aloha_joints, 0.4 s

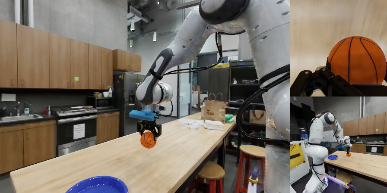R joints -2 12 -13 -130 1 145 68, 524 -146 107, 1 -3 -100, 99 10 1, 77. Camera 85 464 392, 61 -79 -6, -79 -61 3
[-0.040, 0.215, -0.224, -2.267, 0.018, 2.538, 1.191, 0.87]

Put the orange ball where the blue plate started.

[-0.129, 0.357, -0.212, -2.151, 0.106, 2.540, 1.035, 0.42]
